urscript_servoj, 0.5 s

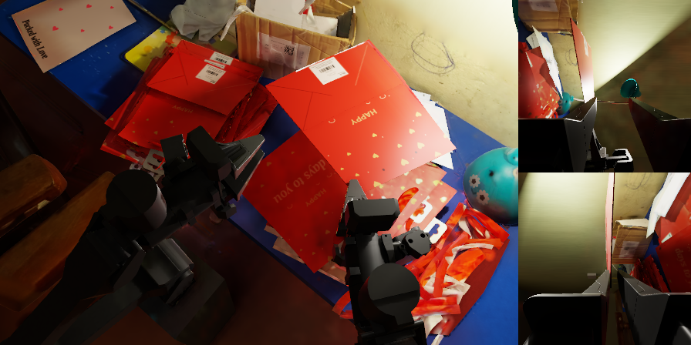R joints 51 63 33 26 10 89, 260 52 261, 74 67 -8, -4 -8 -100, 6. L joints -8 10 32 -23 5 -90, 201 186 310, 98 -22 -1, 1 0 100, 39. Camera -23 1 875, 32 26 -91, 63 -78 0
servoj([0.8970, 1.1071, 0.5707, 0.4587, 0.1662, 1.5552]) # right
rq_move(236) # right
servoj([-0.1394, 0.1734, 0.5611, -0.3943, 0.0833, -1.5740]) # left
rq_move(139) # left

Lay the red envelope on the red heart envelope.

servoj([0.8736, 1.1569, 0.7309, 0.4060, 0.2301, 0.9986]) # right
rq_move(255) # right
rq_move(137) # left
